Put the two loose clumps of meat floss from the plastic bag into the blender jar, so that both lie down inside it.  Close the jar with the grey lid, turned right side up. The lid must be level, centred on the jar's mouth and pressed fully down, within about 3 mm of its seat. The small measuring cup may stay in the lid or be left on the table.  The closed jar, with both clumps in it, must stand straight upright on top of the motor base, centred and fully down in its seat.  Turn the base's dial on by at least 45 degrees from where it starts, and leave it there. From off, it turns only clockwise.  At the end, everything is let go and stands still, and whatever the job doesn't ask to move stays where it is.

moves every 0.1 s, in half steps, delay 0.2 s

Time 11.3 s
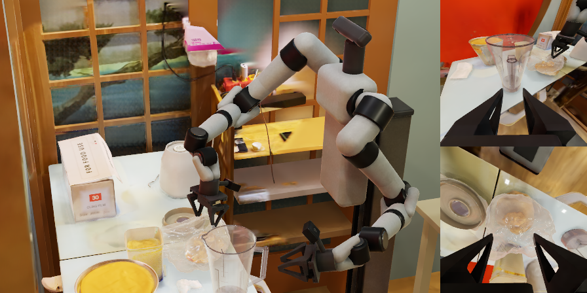C525 R489768687491599495563502423074e521702765 L536754617406526523523498597037e629744684

R505552495 L456506509e473508499
R502536492 L468506504e477506500
R504524493 L477504502
R504510495 L488502497
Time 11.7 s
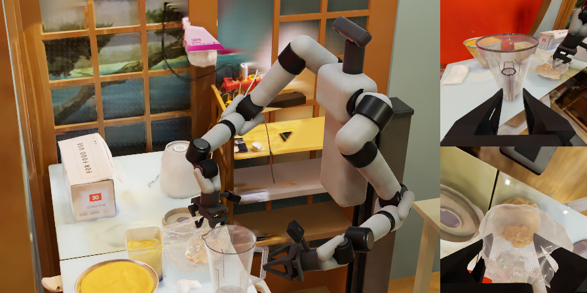C525 R490778689491599495563502423074e524708764 L527755620406526523524499597037e626745684

R501504496 L495500496
R501500496
hold
hold
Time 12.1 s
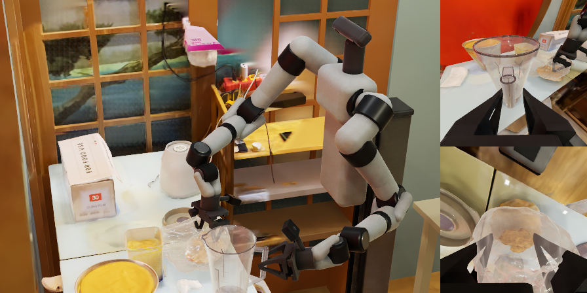C525 R490780688491599495563502423074e524710763 L525755620406525523524500597037e624746684

hold
hold
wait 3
R502500501502500501460 L500500500500500500463
R502500501502500501460 L500500500502500501463
